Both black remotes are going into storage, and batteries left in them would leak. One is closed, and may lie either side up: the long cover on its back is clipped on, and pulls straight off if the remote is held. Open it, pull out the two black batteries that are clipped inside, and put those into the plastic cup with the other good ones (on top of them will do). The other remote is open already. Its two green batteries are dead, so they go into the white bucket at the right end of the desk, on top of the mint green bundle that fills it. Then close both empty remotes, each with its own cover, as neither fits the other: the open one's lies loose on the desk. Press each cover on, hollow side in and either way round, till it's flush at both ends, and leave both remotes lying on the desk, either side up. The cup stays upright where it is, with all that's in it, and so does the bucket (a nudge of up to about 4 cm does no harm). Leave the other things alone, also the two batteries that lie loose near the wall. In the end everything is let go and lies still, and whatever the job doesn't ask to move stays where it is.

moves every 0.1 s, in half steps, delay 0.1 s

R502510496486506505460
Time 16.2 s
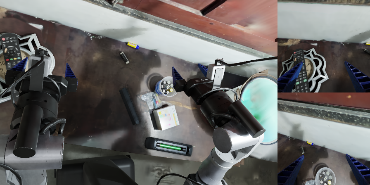C570 R599665295484558579598502519104e614660192 L489668290506560580600500493104e485661183

R503522490471510512460
R503524488467510515460e531484560
R503528484465510513460e545480552
R506530479465508511469
R502528476467510513485
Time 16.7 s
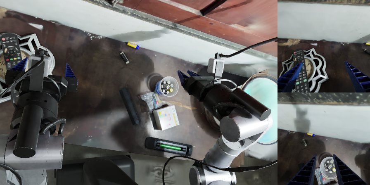C570 R599672290481578560598518507030e620656202 L489668290506560580600500493104e485661183

R506530471467514513500
R501530468467516513500e588468521
R511532461467518509500e589466513
R506532457469520509500
R506530453473524508500
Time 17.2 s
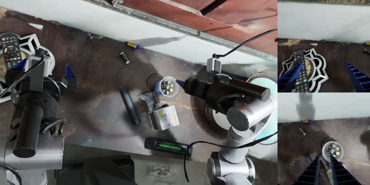C570 R600680281480590539594529483027e633650208 L489668290506560580600500493104e485661183

R504528451474526506500
R505528445476528504500e543482486
R505526443478530502500e541484485
R503522444482532500500
R501520444486534497500
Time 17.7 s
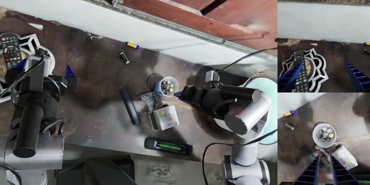C570 R601686267484596525583526452027e642646205 L489668290506560580600500493104e485661183

R503518444488534495500e533484481
R503516442488534495500e537480485
R501514444489534493500
R499514444491534493500
R501512444493534491500
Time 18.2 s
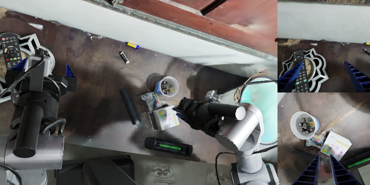C570 R601690253496598518562516424027e648642202 L489668290506560580600500493104e485661183

R503510444493534489500e535464511
R502508448495532488500e532460525
R500508450497532488500
R500508450495532488500
R500508450495532486500e511456553
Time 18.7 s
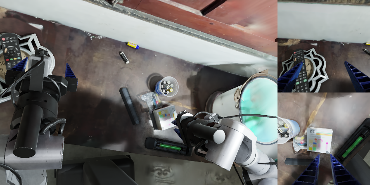C570 R601693239511599511534507406027e654635207 L489668290506560580600500493104e485661183

R502508452497532484500e503454564
R500510454497532486500
R500510454497532486500
R500512454497532486500e477472558
R501514460497530486500
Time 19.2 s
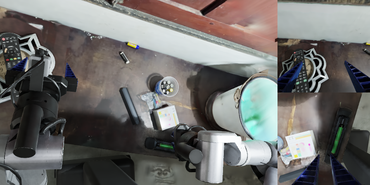C570 R601695227525597502501502400027e652628220 L489668290506560580600500493104e485661183

R503516466497528486500
R502514474497520490500e480494526
R501516486498510494500
R499518494498506498500
R499518494500506498500e495488514
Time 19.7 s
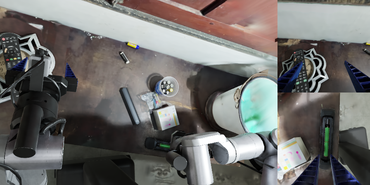C570 R601699221532595495485500401027e647626227 L489668290506560580600500493104e485661183

R501516494500506498500e494480521
R504512498500504498500
R504512498
R500512498500504498500e493484517
R499512494498506498500e490478523
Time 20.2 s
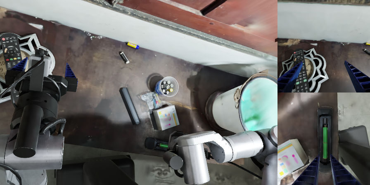C570 R601703220533594493480500402027e646624229 L489668290506560580600500493104e485661183

R500508500
R502504500
Re497492506
Re497492506
hold
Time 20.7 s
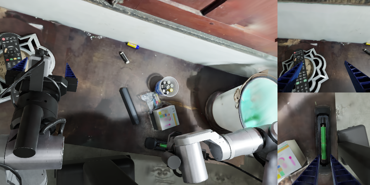C570 R601704219533594493479500402027e645621232 L489668290506560580600500493104e485661183

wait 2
R502504500
R502510500
R502512500
R502508500e493480517
R502508500e492476521
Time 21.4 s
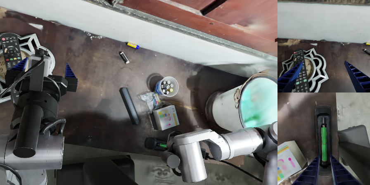C570 R602706219533594492479499402027e645621232 L489668290506560580600500493104e485661183

R504510504
R502512500
R500508500
R500510498e493490511
R500512498e493490511
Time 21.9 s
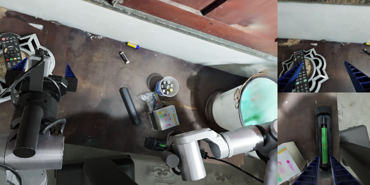C570 R602708220533594492479500402027e644619234 L489668290506560580600500493104e485661183

R502510500
R500508500
R498510500
R498512498
R498510498
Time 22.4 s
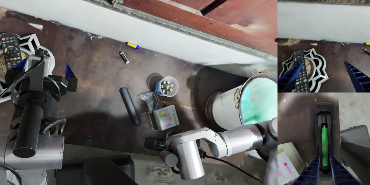C570 R603710220534594493479500402027e643618235 L489668290506560580600500493104e485661183

R498508498e493496507
R498506498e493494509
R500506500
R498506498
R498506500
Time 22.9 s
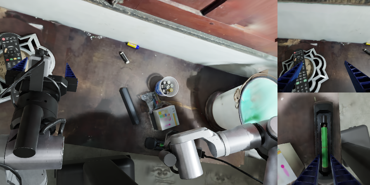C570 R603712220534594493479500402027e642618235 L489668290506560580600500493104e485661183

R498508498
R498508498
R500500500
hold
R500498500
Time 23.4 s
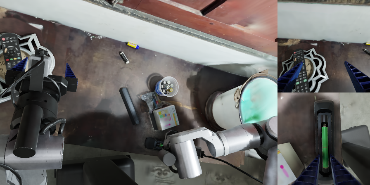C570 R603713220533594493479500402027e642618235 L489668290506560580600500493104e485661183

R500496500
hold
hold
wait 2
R498496500
R498492500
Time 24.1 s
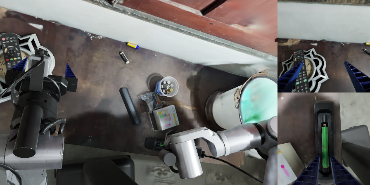C570 R603712220533594492479499402027e642618236 L489668290506560580600500493104e485661183

R500494500
hold
hold
hold
R500500500500500500473
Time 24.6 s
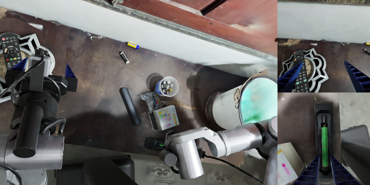C570 R603711220533594492479500402027e642617236 L489668290506560580600500493104e485661183

R500500500500500500473
R500500500500500500486
R500500500500500500491
R500500500500500500491
R500500500500500500491
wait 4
R500476500
R500450500
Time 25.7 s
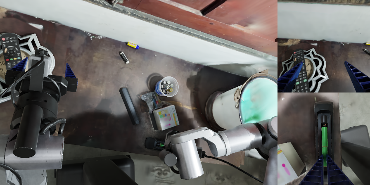C570 R603709220534594492479499402009e643615236 L489668290506560580600500493104e485661183

R499436512
R502434520500498498491
R505436530
R507438532498498500491
R513438533
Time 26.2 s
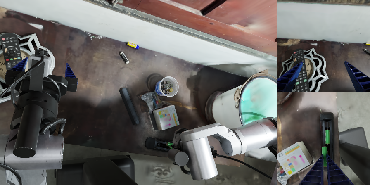C570 R604695223535593491480498402009e645606238 L489668290506560580600500493104e485661183

R515438535500498498491e512436503
R517440533e512436499
R519442535
R523444534500500500491
R527444534
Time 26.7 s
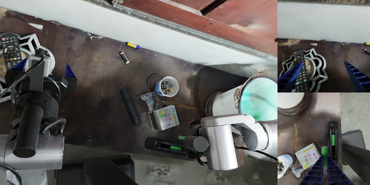C570 R609679231536593490481497402009e649592236 L489668290506560580600500493104e485661183

R529446536500500498491
R531446534e518448476
R535448533e522448470
R539450533
R541454531
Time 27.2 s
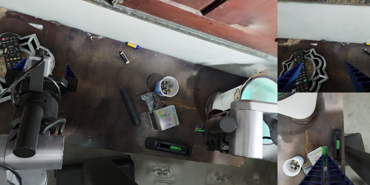C570 R619664239537592489482496402009e656579229 L489668290506560580600500493104e485661183

R541454531
R545456530500500500491
R549458530
R551460528
R552462526
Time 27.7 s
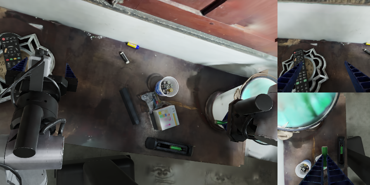C570 R631653247538592490483496402009e661573220 L489668290506560580600500493104e485661183

R554466526502500502491
R556470523e515480461
R560474523
R562478521502500502491
R564482521
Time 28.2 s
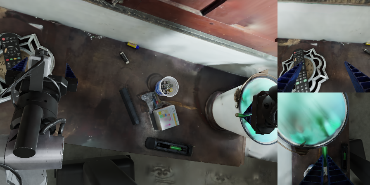C570 R645646252537592491484496401009e665570211 L489668290506560580600500493104e485661183

R564488519504500502491
R566498517
R567502514502500504491
R541504507
R535512505
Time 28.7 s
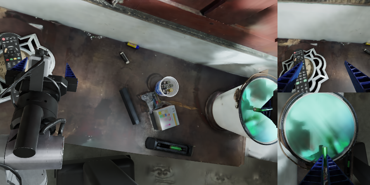C570 R661644256535593493486498401009e668569204 L489668290506560580600500493104e485661183

R535522507502498502491
R539522505
R522512500
R510516501
R504522502
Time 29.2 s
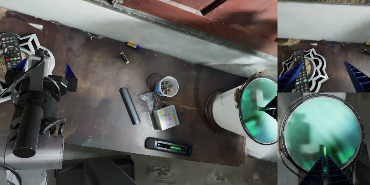C570 R668649257534594495486500401009e669570201 L489668290506560580600500493104e485661183

R504522500
R502518500
R502516500
R502514500
R502512502
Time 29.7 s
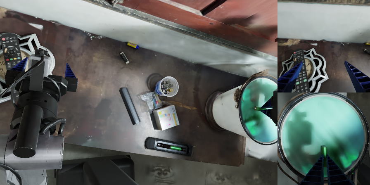C570 R669653257534594495486500401009e669570201 L489668290506560580600500493104e485661183

R502514502
R502514502
R500508500
hold
hold
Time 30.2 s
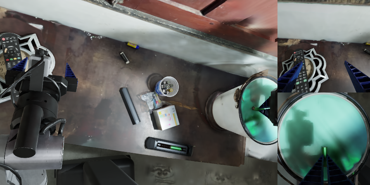C570 R669655257534594495486499401009e669571202 L489668290506560580600500493104e485661183

hold
R500502502502498500519
R500502500502498500519
R500500498500500500514
hold
hold
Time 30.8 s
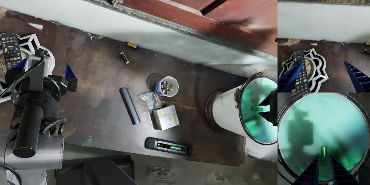C570 R669655257534594495486500401027e669570201 L489668290506560580600500493104e485661183

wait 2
R500476500
R498450500
R480444502500502500500
R460452499498504500500
R444474497
R437490493496502500500
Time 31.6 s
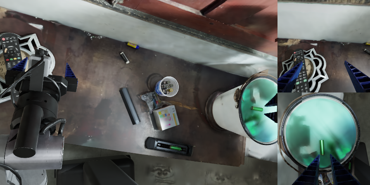C570 R662644256534594493483499401027e668569203 L489668290506560580600500493104e485661183

R435506485
R437512487496500498500
R438520481
R440524481498500500500
R442530479498502500500
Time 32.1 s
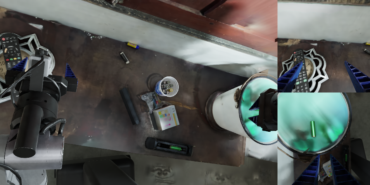C570 R648647252535593489481496402027e666570210 L489668290506560580600500493104e485661183

R446534476
R448538474496498500500
R451538472
R455542472498500500500
R457544471
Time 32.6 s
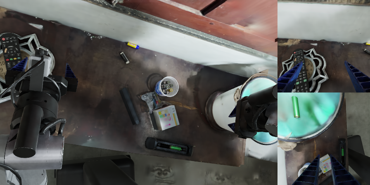C570 R633657246534593487479494402027e663573217 L489668290506560580600500493104e485661183

R459546469
R461546467
R465548465
R467550465500500500500
R471552464
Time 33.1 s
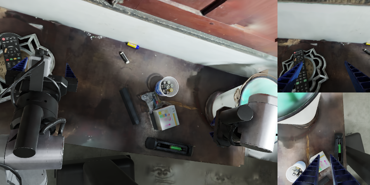C570 R623670238534593487478495403027e659579224 L489668290506560580600500493104e485661183

R473552464
R475554462500498500500
R477554462
R481554459502498500500
R483554461
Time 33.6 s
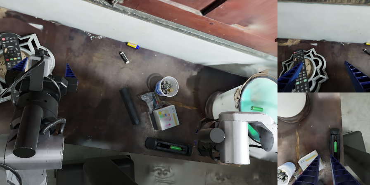C570 R617683230535593490478497402027e655587231 L489668290506560580600500493104e485661183

R484556457500498502500
R487556459
R494534472
R496530478502500500500e498536498
R496536480
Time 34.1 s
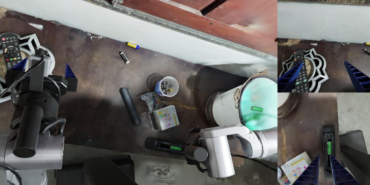C570 R615695223534594492479500402027e653597233 L489668290506560580600500493104e485661183

R495534470
R499520484
R499518492
R500520496502500500500
R499520494
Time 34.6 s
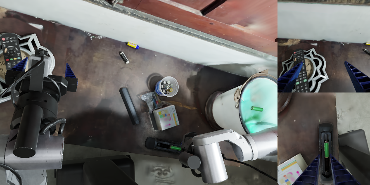C570 R614700219534594492479499402027e652603233 L489668290506560580600500493104e485661183

R499518494
R500514496e505518490
R500512496e507518489
R500512496
R500512498
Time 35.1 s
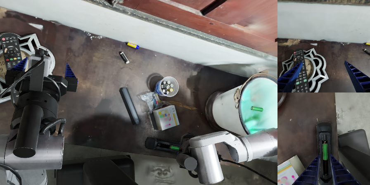C570 R614704218534594492479500402027e652607232 L489668290506560580600500493104e485661183

R500512498
R500506498
hold
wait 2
R500510500
R502518500
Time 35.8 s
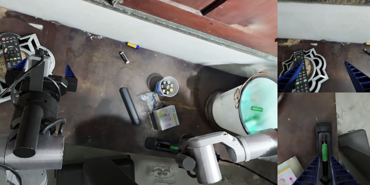C570 R614706217534594493479500402027e652609232 L489668290506560580600500493104e485661183

R502518498
R502514498
R500512500
R500512500e505514490
R500512500e505516488
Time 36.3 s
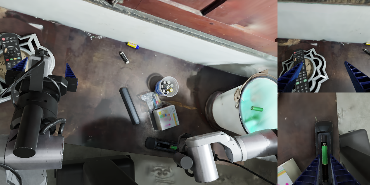C570 R615710217534594492479500402027e652611231 L489668290506560580600500493104e485661183

R500512500
R498508502
R498504502
hold
hold
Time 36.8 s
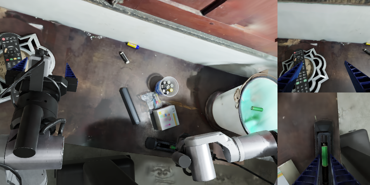C570 R615711217534594492479500402027e652613230 L489668290506560580600500493104e485661183

hold
R500500500502500502473
R500500500502500502473
R500500498500500500487
R500500500500500500488
R500500500500500500488
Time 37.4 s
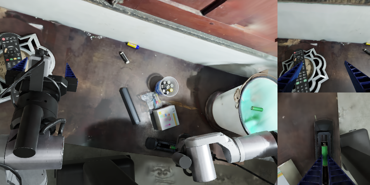C570 R614712217534594493479500402013e652612230 L489668290506560580600500493104e485661183

R500500500500500500488
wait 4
R500476502
R500450502
R495438514500500500490
R492436523498500498490
R495436531498498498490
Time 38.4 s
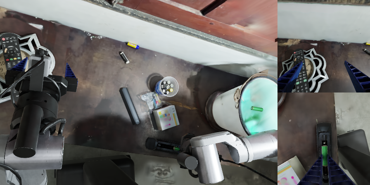C570 R614700218535593491478498402013e653606231 L489668290506560580600500493104e485661183

R497438532498498498490
R501438532
R503438534498500498490
R509438533
R511438537500502498490
